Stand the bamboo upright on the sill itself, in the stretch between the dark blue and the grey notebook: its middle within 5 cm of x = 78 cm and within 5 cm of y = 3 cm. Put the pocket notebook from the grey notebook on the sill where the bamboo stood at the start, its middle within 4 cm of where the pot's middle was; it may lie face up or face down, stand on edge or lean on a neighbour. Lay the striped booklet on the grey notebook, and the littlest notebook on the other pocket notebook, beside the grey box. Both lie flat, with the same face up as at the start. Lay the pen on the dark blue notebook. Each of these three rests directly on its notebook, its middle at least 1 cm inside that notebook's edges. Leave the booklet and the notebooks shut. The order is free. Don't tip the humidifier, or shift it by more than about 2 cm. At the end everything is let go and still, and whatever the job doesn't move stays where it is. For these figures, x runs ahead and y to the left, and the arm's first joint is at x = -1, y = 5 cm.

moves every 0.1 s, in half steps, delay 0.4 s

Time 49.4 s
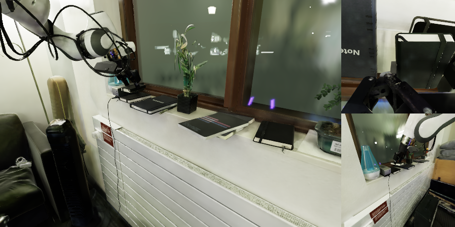C521 R452554479523589539418497557069e394477344

R504522512500506494490
R504506510500504494490
R502502508500504496490
R502502508500504496490
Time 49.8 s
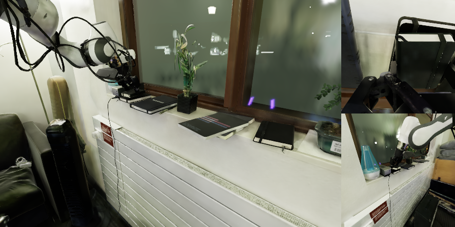C521 R451563482523590536418498558069e394482350

R502500508500504496490
R502500508500504496490
R502500508500504496490
R502500508
R502500508
R500500506
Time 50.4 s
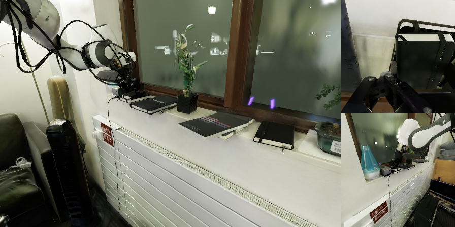C521 R451564483524590536419498558069e395483350

hold
hold
hold
hold
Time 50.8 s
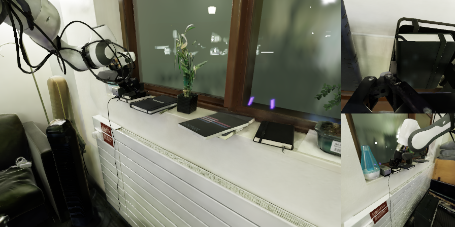C521 R452564484525590536419499559069e394483351

hold
R500500498500500500519
R500500498500500500519
R500500498500500500519
